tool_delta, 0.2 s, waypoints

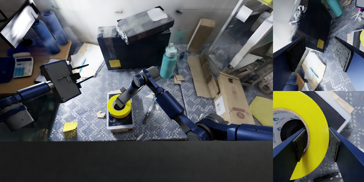R -65 695 378, -24 94 23, 69 0 72, 35. L -231 474 410, 52 41 75, 32 72 -61, 49. Base. Head 0 57. Camera 776, 0 84 54, 100 0 0

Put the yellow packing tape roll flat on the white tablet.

R500500502500500500465 L500500500500500500501 B500500500 E500499
